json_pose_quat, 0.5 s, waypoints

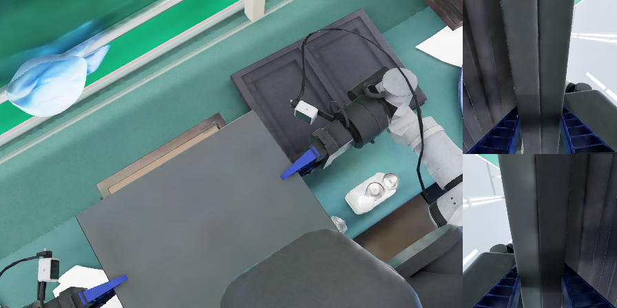R 265 -173 241, 0 100 -1, -5 -1 -100, 47. L 261 183 237, 0 -100 1, 4 1 100, 47. Camera 146 22 1124, 23 -15 -96, -53 -85 0
{"right": {"position": [0.265, -0.173, 0.241], "rotation": [0.702, -0.712, 0.017, 0.015], "gripper": 0.047}, "left": {"position": [0.261, 0.183, 0.237], "rotation": [0.711, 0.703, 0.013, -0.015], "gripper": 0.047}}

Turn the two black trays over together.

{"right": {"position": [0.262, -0.174, 0.226], "rotation": [0.703, -0.711, 0.001, 0.003], "gripper": 0.060}, "left": {"position": [0.261, 0.184, 0.221], "rotation": [0.712, 0.702, 0.003, 0.002], "gripper": 0.060}}
